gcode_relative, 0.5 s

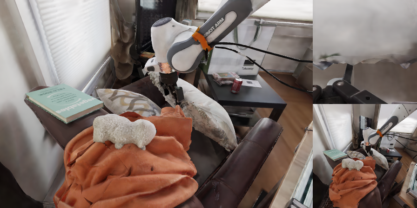R 604 148 322, -7 -24 -97, -97 24 1, 89. Camera 186 687 784, 56 -58 -59, -69 -72 6

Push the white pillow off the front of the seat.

G91 G1 X-24.9 Y-46.8 Z3.4 A-2.4 B0.6 C3.9 S88.6
